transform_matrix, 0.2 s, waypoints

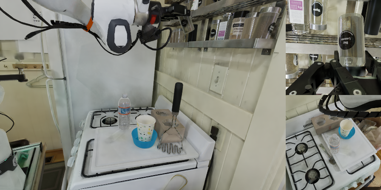R 685 -45 623, 99 -11 7, 11 99 -9, 43. Camera 259 -536 493, 45 83 -32, 89 -46 6
matrix: 0.063 0.113 0.992 0.685 -0.098 0.989 -0.106 -0.045 -0.993 -0.091 0.073 0.623; gripper: 0.043

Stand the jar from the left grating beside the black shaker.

matrix: 0.141 0.098 0.985 0.722 -0.101 0.991 -0.084 -0.043 -0.985 -0.088 0.150 0.613; gripper: 0.004
